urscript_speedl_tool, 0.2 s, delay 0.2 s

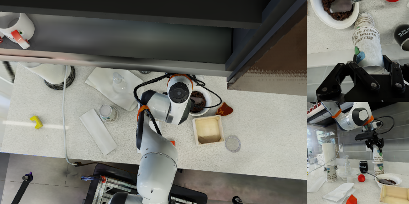R 128 1237 371, 13 88 45, -96 1 28, 63. Camera 1462, 0 98 19, 100 0 0

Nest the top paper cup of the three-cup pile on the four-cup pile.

speedl(in_tool([0.010, 0.002, 0.023, 0.00, 0.00, 0.00]), a=5)
rq_move(72)
